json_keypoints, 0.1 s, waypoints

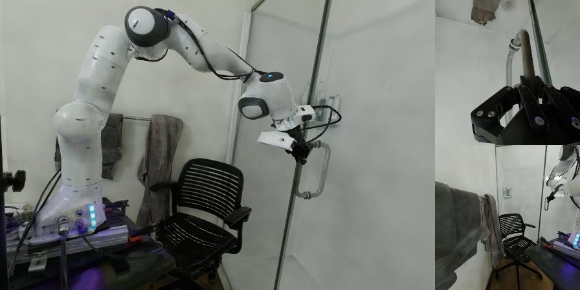R 588 -459 404, 62 -15 -77, 24 97 1, 20. Camera -206 -752 545, 73 66 -15, 68 -73 11
{"arm": {"points": [513.4, -441.3, 496.3, 582.9, -478.6, 403.6, 592.6, -439.6, 403.9]}}

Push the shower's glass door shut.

{"arm": {"points": [516.1, -443.4, 495.5, 582.8, -495.5, 403.6, 599.1, -428.0, 403.4]}}
